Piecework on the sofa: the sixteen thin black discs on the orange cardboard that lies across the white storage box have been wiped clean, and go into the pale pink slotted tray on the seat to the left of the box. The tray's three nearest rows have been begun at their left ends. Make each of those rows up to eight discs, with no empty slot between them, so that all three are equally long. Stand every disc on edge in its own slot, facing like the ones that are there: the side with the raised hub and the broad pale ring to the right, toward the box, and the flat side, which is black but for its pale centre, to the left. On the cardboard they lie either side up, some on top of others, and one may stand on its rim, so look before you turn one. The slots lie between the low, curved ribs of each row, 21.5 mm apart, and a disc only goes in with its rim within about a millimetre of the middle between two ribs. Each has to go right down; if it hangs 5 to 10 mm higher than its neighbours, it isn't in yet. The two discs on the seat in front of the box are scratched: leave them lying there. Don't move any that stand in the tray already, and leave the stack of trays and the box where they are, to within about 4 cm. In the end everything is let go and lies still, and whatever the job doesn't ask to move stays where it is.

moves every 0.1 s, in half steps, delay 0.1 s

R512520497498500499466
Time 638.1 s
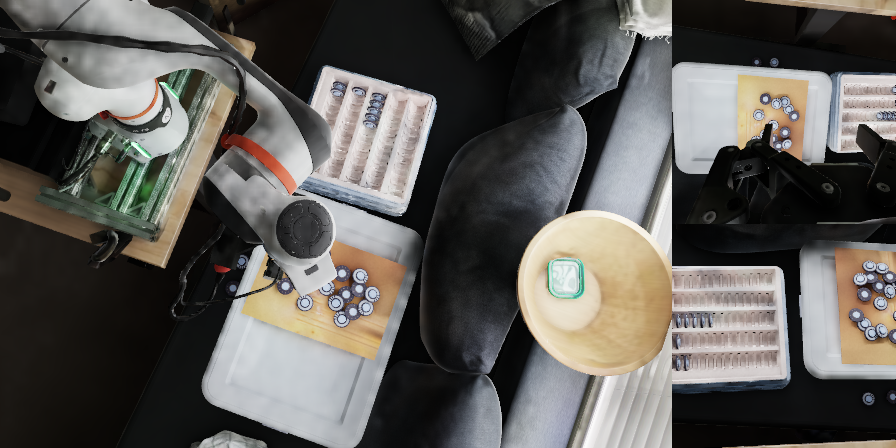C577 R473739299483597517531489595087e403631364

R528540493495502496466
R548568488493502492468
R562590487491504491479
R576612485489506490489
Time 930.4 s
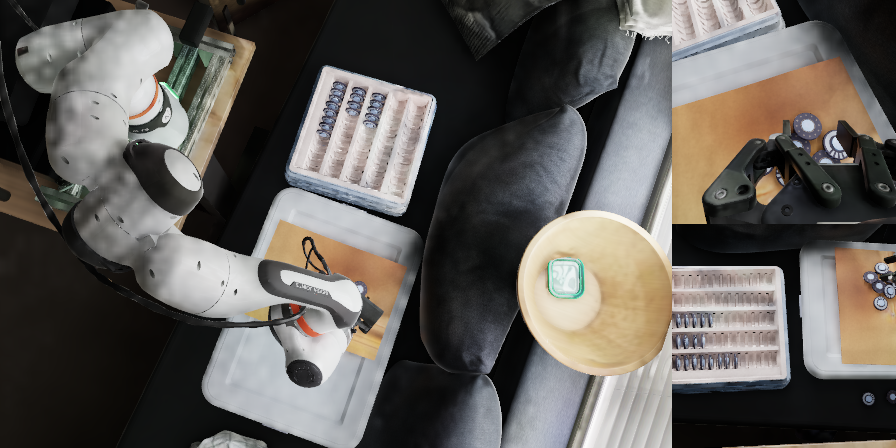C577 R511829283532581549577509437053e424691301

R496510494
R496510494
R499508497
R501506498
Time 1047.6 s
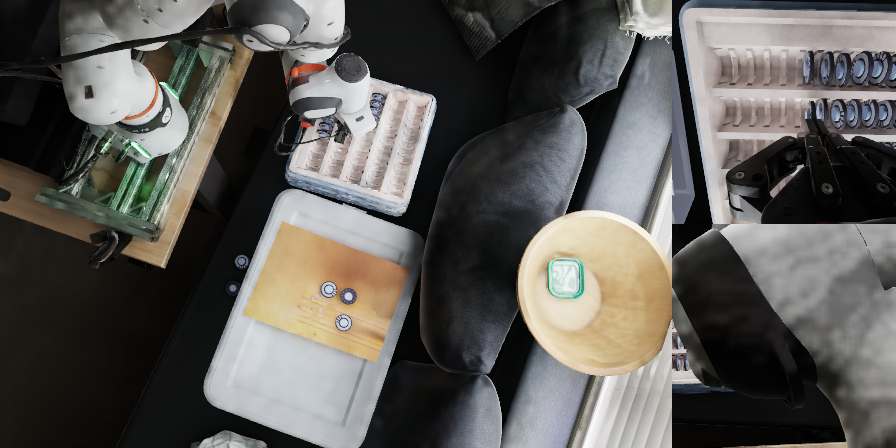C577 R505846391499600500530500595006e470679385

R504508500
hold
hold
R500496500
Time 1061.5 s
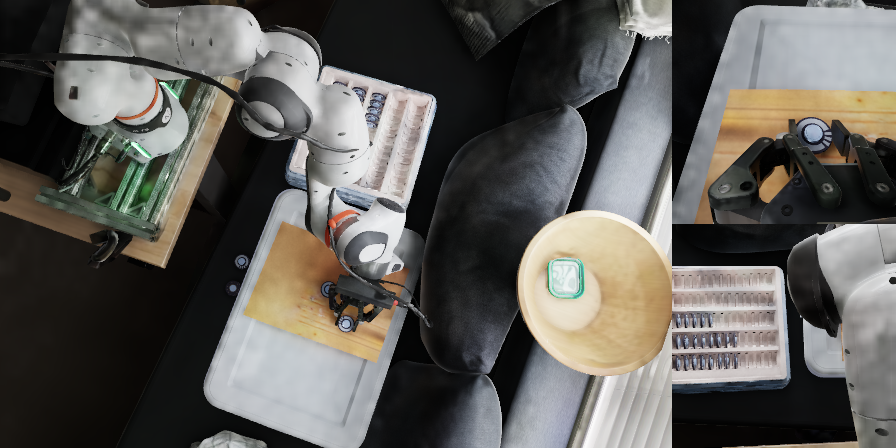C577 R503843262472565429406495533041e475706357

R491506500500502500460
R491506500500502500460
R491506500
R491506500
R493506501
R493506501
R490490502503502499490
R490474502505502498490
R488452507513502495490
R488430512521502492490
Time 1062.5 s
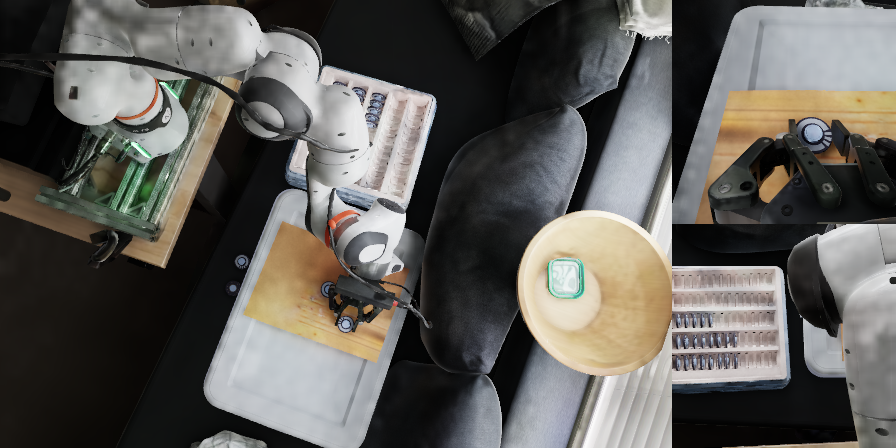C577 R502843262471565430406496534041e475704356

R486422533539500488490
R482420556554500484490
R475436585572500479490
R469450607584500473490
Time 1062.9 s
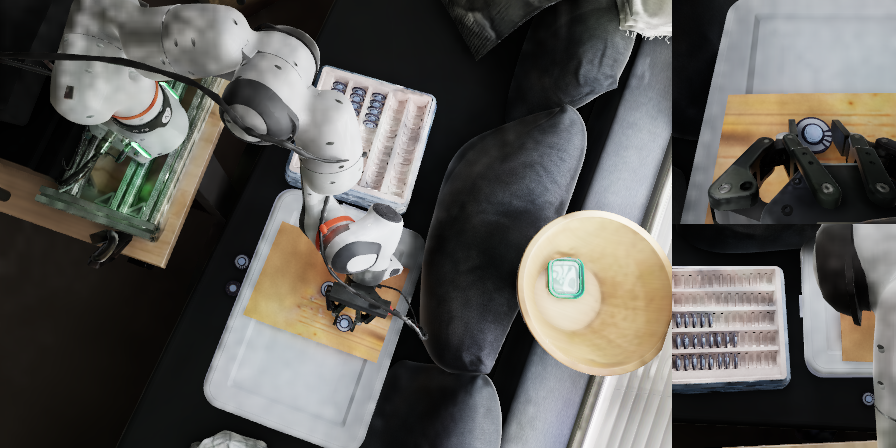C577 R501837265475580445407496536041e469693347

R467458620592498471490
R467462624593494467490
R471460621591492464490
R473460618587492462490
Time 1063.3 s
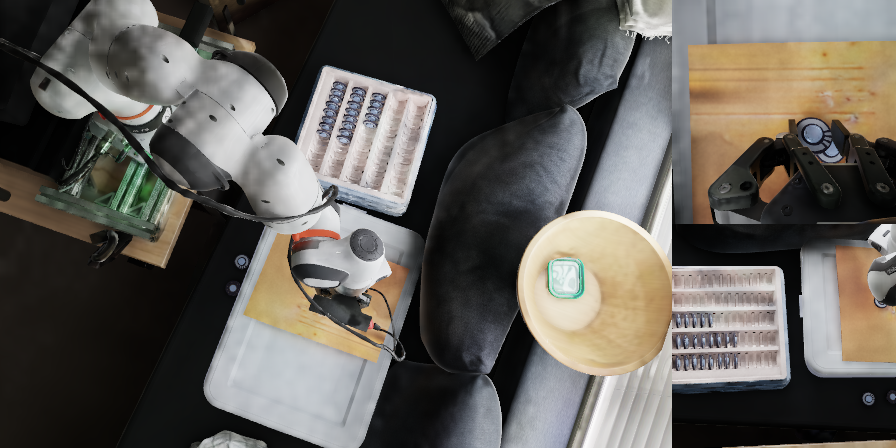C577 R497837278485597482408493537041e453680327

R471464617583492465490
R472468619583490466490
R475476621583490466490
R482486620582490464490
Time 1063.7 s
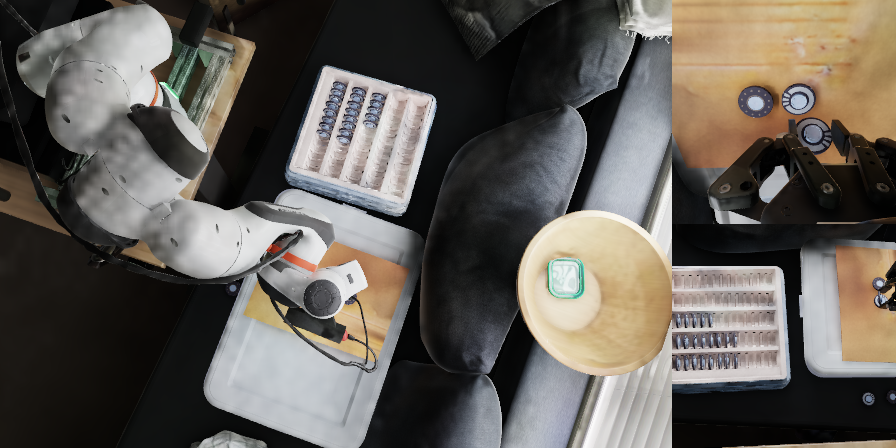C577 R491833294504595531407492536041e423680306

R488502608571490467490
R497514590559492470490
R508526566539492479490
R515532547523490484490
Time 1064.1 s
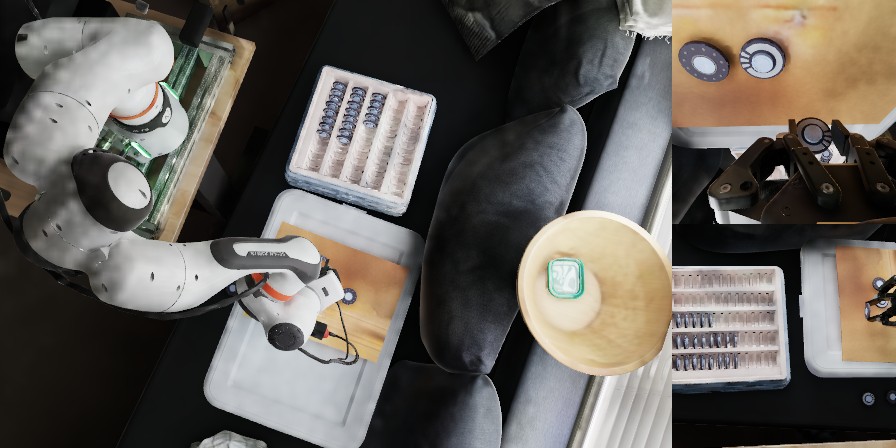C577 R487833304516581557407493536041e407689297

R518526533509488491490
R516518521503488495490
R510504516499486497490
R505496513496486498490
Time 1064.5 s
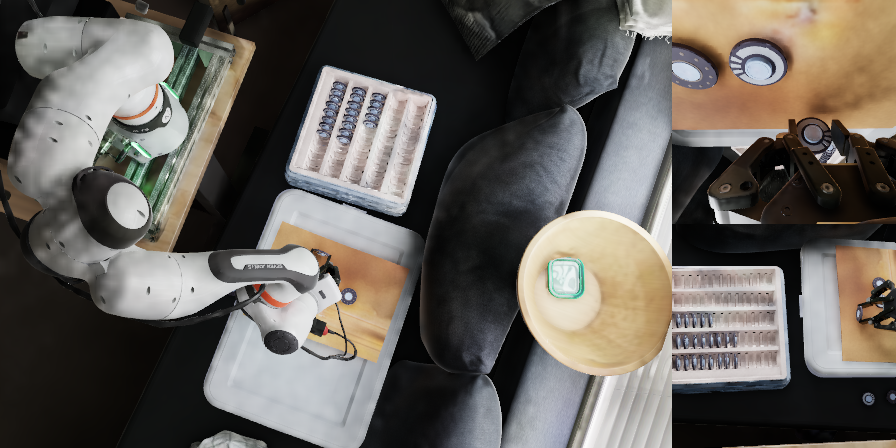C577 R488838307520576562407495536041e405697295

R502494514498486499490
R499494517498486499490
R498494519498486499490
R498494519498486499490
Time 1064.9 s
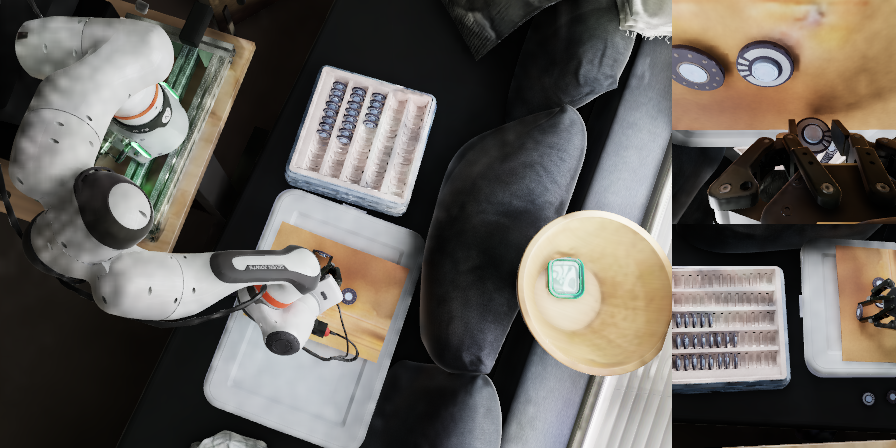C577 R489838306520576561407495536041e405698295

R498494519498486499490
R496494518498488499490
R494494513497490501490
R491496505499494502490
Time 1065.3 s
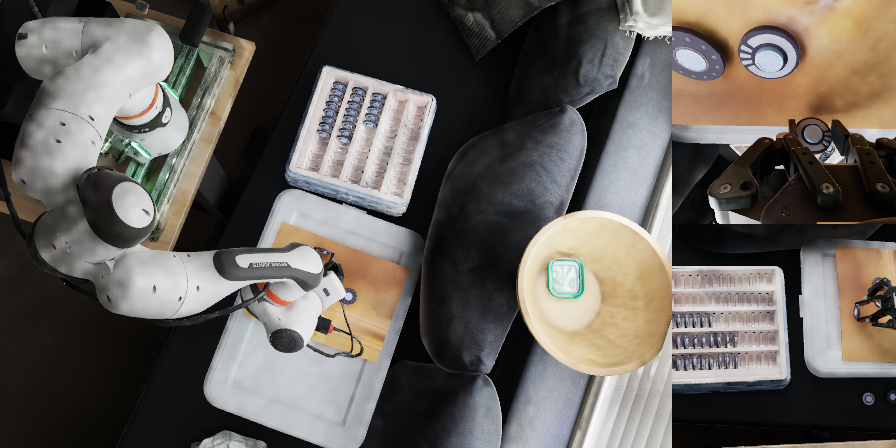C577 R490838309519576562406496533041e406698295

R487496500
R487498496
R488500497
R491500500
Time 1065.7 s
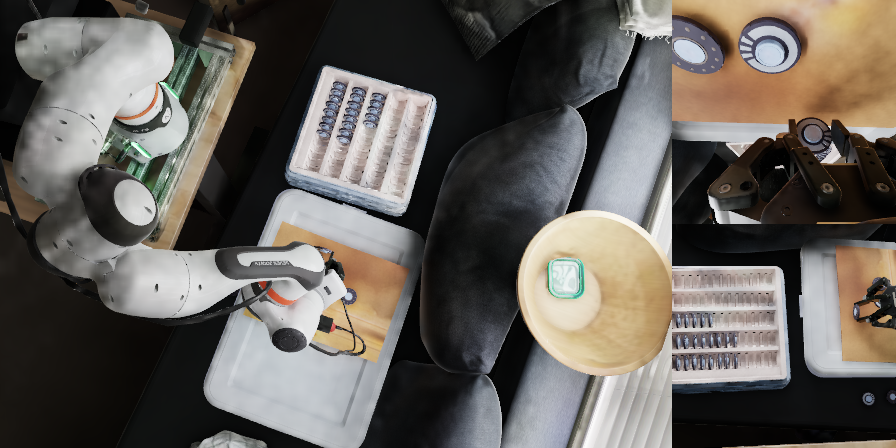C577 R490838309517576562405496531041e407697295

R496500503
hold
hold
hold
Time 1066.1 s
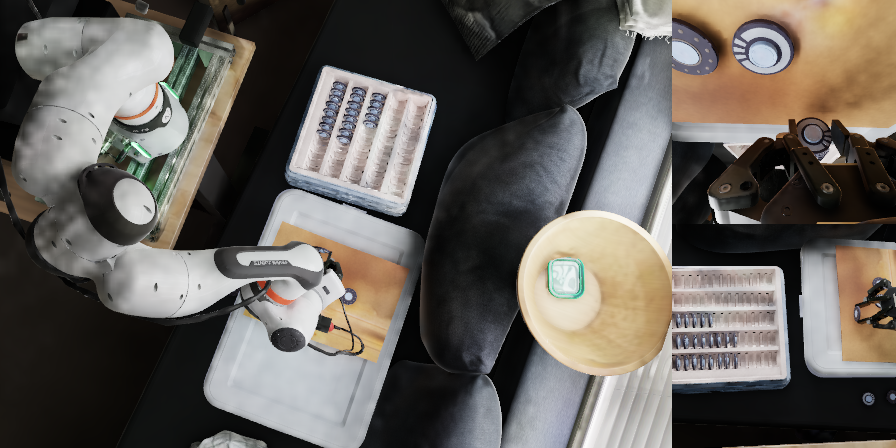C577 R489838309516576562405495530041e407696296

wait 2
R504506497
R505512498
R506518496
R506522496
R509522495
R511520496
R513518495
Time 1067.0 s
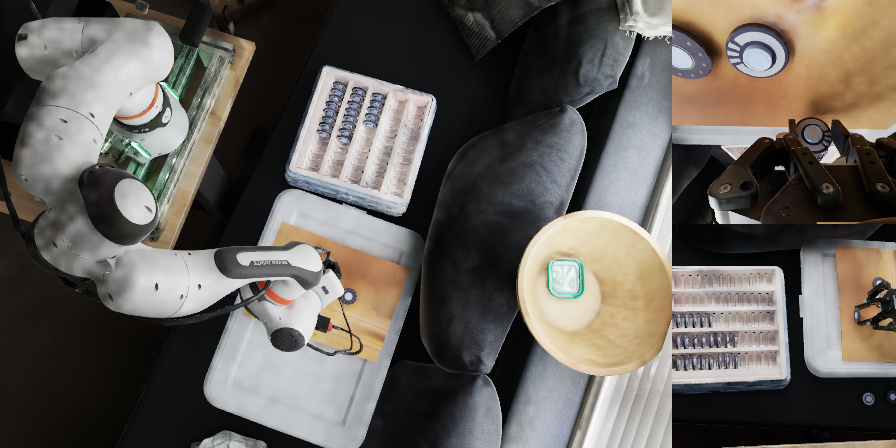C577 R488838309516577562405495530041e407696296

R515516496
R513516495499502497514
R514516493499502497514
R513516495499502497514
